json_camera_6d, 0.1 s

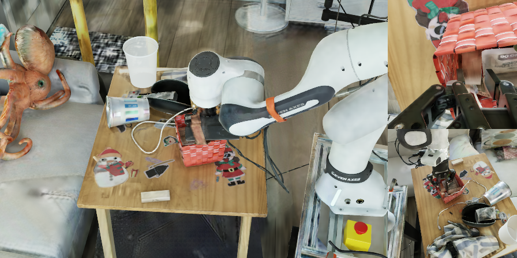R 48 7 1421, 6 45 89, -100 5 5, 32. Camera 1066, 0 -72 -70
{"arm": {"position": [0.048, 0.007, 1.421], "rotation": [0.020, 0.894, -0.448, -0.998, 0.047, 0.049], "gripper": 0.032}}

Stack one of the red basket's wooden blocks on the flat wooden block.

{"arm": {"position": [0.048, 0.008, 1.422], "rotation": [0.013, 0.894, -0.447, -0.998, 0.036, 0.043], "gripper": 0.033}}
